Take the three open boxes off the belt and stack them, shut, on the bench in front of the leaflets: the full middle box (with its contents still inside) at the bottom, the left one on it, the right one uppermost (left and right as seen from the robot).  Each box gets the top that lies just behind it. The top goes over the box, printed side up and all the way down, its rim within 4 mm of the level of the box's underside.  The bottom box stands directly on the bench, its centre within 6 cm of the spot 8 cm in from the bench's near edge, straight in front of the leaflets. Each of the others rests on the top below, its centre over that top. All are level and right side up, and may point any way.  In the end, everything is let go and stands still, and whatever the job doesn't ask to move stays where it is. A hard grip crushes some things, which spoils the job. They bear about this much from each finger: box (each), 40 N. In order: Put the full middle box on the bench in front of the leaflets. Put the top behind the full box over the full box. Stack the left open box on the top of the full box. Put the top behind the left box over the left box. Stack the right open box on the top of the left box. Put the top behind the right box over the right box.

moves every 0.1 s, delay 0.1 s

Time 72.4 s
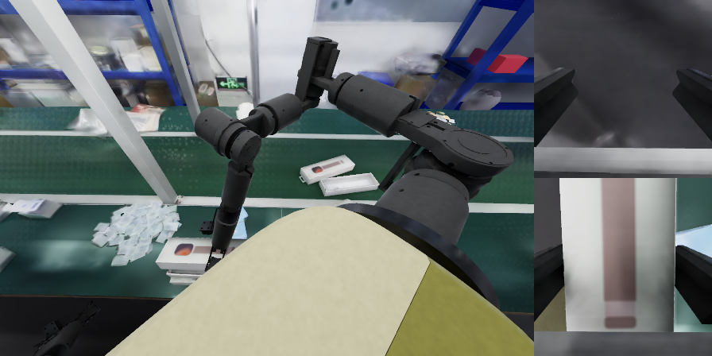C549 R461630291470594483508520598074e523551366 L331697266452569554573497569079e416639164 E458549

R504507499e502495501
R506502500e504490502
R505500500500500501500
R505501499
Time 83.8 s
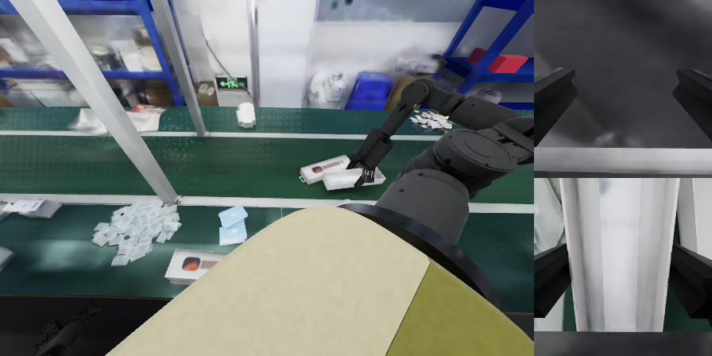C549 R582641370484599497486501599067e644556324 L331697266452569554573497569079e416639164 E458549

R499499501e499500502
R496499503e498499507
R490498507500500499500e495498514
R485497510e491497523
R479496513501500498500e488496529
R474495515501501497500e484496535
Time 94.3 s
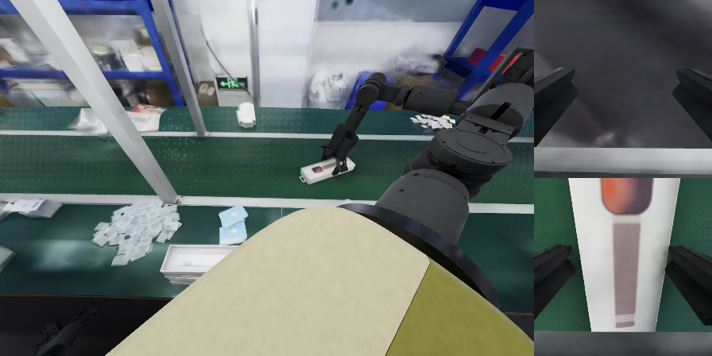C549 R565646392495599512463487592075e630552350 L331697266452569554573497569079e416639164 E458549

R498501504499500499500
R499502503498500499500
R499503502497500499500
R499504501496500499500
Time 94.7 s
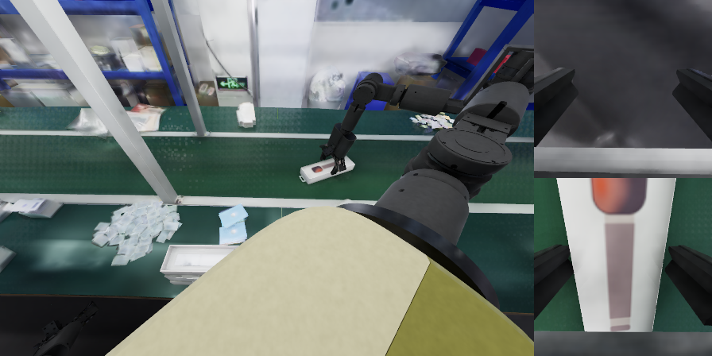C549 R564647394496599510464489593075e628552352 L331697266452569554573497569079e416639164 E458549

R499506501495499498500
R500508500495500497500
R500508499495500498500
R500507498495500498500
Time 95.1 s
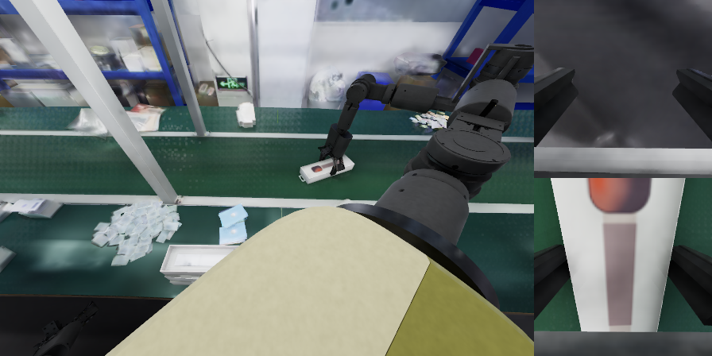C549 R564650394499600503463497593075e624552356 L331697266452569554573497569079e416639164 E458549

R500504499497500499495
R499501499499500500495
R500500500500500500495
R500500500500500500492
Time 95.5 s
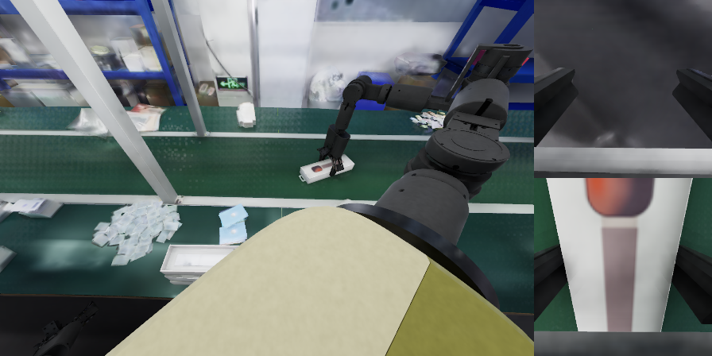C549 R564651394500600500463500593074e623553358 L331697266452569554573497569079e416639164 E458549

R500500500500500500495
R500500500500500500495
R500494500500500500506
R500488500
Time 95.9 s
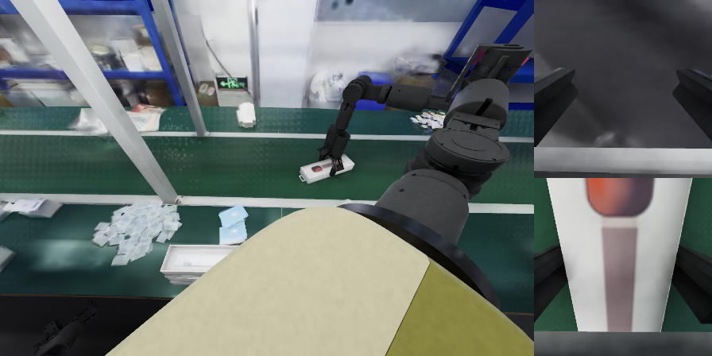C549 R564651394500600500463500593074e623552358 L331697266452569554573497569079e416639164 E458549

R501486499
R500485500
R499485500
R499490501
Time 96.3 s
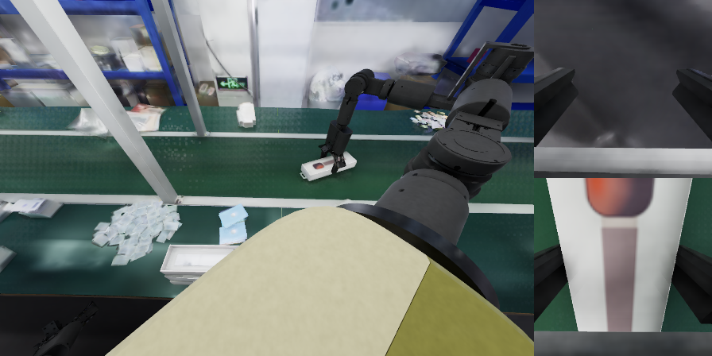C549 R564645394500600500463501593074e623552357 L331697266452569554573497569079e416639164 E458549

R500497501
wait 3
R497499500e498500501
R488498501e493500506
R477496502500502501500e485500513
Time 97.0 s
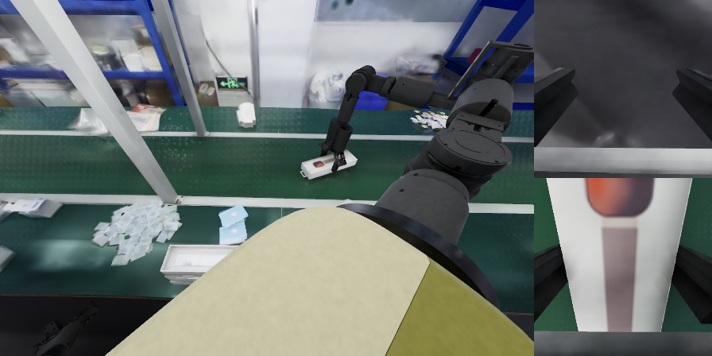C549 R563644394500600500464501593074e621552359 L331697266452569554573497568079e416639164 E458549

R465495502500503501500e478500518
R454493500500503501500e469501524
R444492497499503501500e460501526
R436491492498504502500e453500527
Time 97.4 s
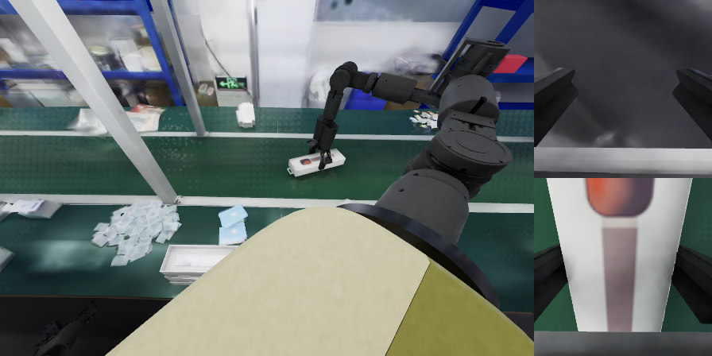C549 R544641394498600500469500595074e609552368 L331697266452569554573497569079e416639164 E458549

R428489486498504502500e446500526
R423488478498504501500e438500524
R420487469497504501500e432500519
R419486459497505501500e429500513
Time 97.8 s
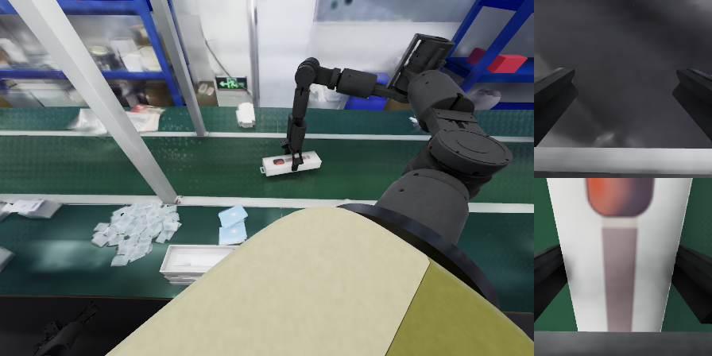C549 R513636386496600496477503597074e584552377 L331697266452569554573497569079e416639164 E458549

R421485449496505501500e426499506
R425484440496504500500e424499499
R430484432496504499500e423499492
R437484425495504498500e425498484
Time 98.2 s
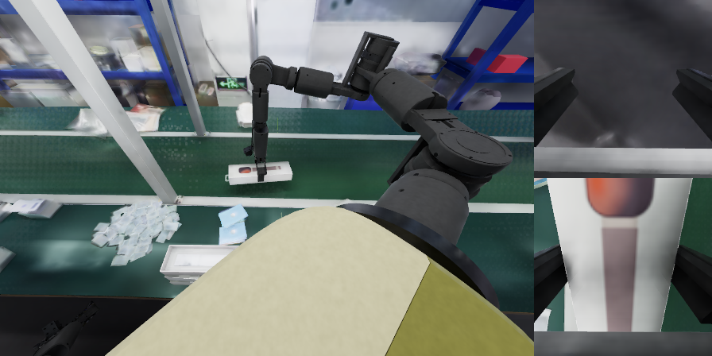C549 R481630362496599491487509599074e554552377 L331697266452569554573497569079e416639164 E458549

R446485421495504498500e430498478
R455485419496503497500e434498472
R465486419496503497500e440498468
R473487421496503496500e447498466
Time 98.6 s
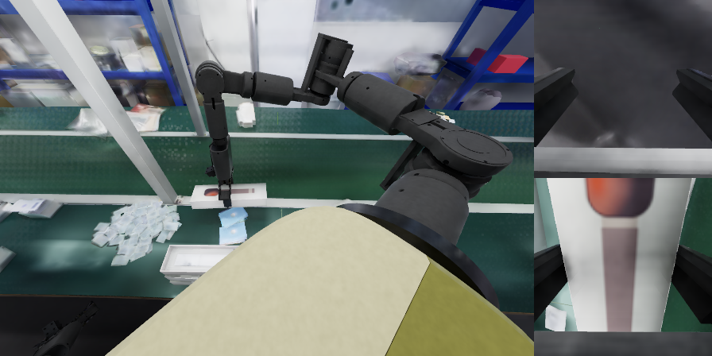C549 R461624329499599484495516599074e526551367 L331697266452569554573497569079e417639164 E458549

R481488426497502496500e453498465
R488490433498502496500e461498466
R494491443498502496500e469499470
R498493454499501497500e477499475
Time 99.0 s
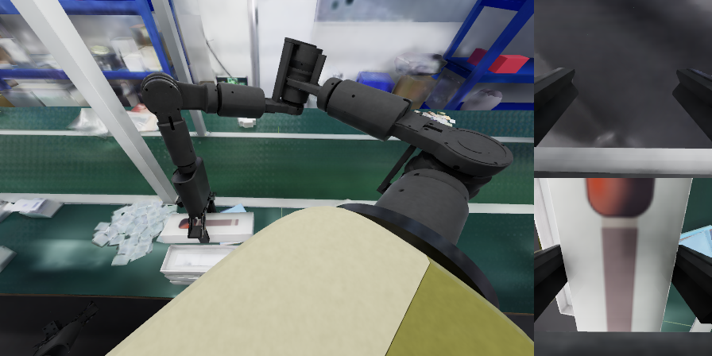C548 R462620301504598481499519598074e515552355 L338698264451569553572497570079e425640163 E458549

R499495466499500498500e484499481
R500497481e491500489
R500499493e497500496
hold
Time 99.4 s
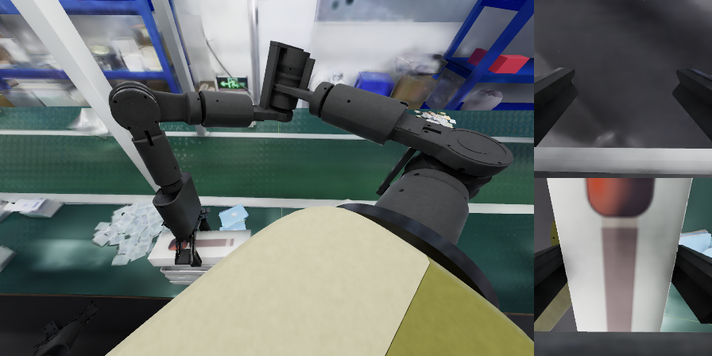C548 R462619291506598480499520598074e510552349 L338698264451569553572497570079e425640163 E458549

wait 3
R500506499
R501511499
R501508499
R500507499
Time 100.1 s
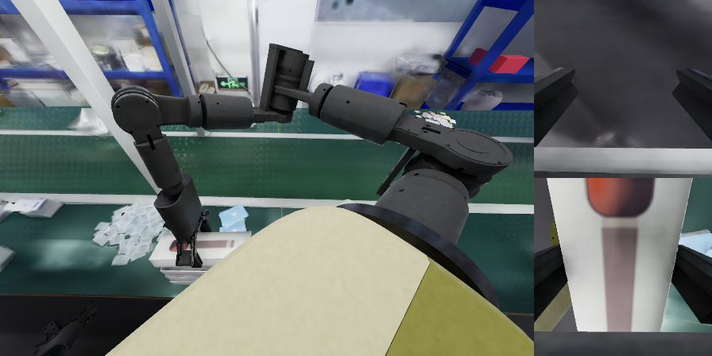C548 R462621291506598480500520598074e510553349 L338698264451569553572497570079e425640163 E458549

R500509500
R504507500
R507503500
R506501499
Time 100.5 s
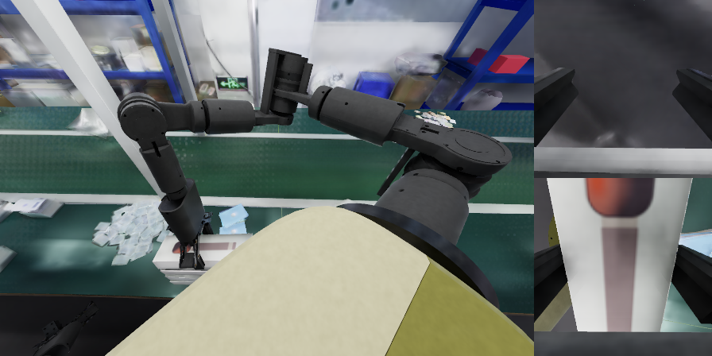C548 R463624291506598480500520598074e511555350 L338698264451569553572497570079e425640163 E458549

R504501499500501501500
R503502499500501502500
R502503499500501503500
R501504498500501504500
